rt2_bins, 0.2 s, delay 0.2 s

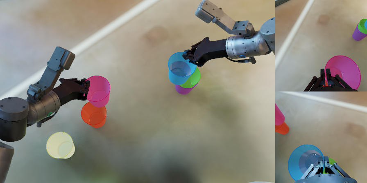R 493 -161 213, 37 61 -70, 79 -60 -12, 4. L 476 131 189, 52 -56 -65, -67 -74 11, 4. Camera 137 53 905, 37 -8 -93, -20 -98 0

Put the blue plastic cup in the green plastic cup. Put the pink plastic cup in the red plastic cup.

0 131 120 126 128 128 126 255 122 133 126 128 127 130 255
